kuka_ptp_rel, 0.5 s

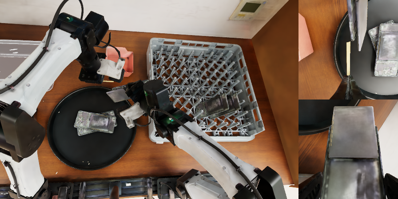R joints 29 77 41 -4 -1 -108, 333 -55 156, 67 41 -62, 37 55 75, 73. L joints -22 117 114 -81 8 75, 369 68 181, 2 -17 -99, -99 15 -4, 1. Camera 48 -12 760, 39 -15 -91, -3 -99 15

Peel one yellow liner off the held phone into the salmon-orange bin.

R: PTP_REL {A1 0.00, A2 -0.17, A3 0.00, A4 0.00, A5 0.00, A6 0.00}
R: GRIP(53.7)
L: PTP_REL {A1 4.58, A2 7.43, A3 3.28, A4 7.37, A5 10.77, A6 -6.80}
L: GRIP(0.0)
